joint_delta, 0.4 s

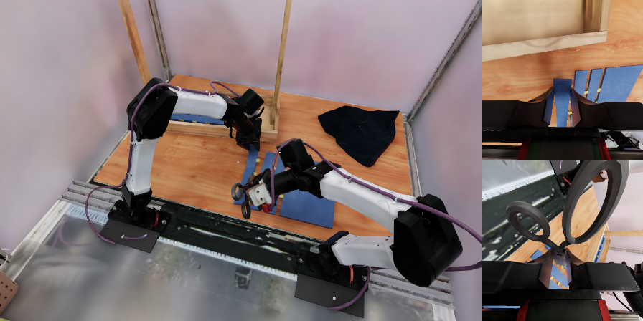R joints 50 61 35 -22 -45 -91, 111 -25 128, -24 82 -52, 48 57 67, 25. L joints -37 113 80 -27 -3 -40, 361 19 46, 42 -26 -87, 1 -96 29, 35. Camera -325 -133 810, 61 18 -77, 28 -96 0

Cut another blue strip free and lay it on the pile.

R488522518486485469475 L500500500500500500484
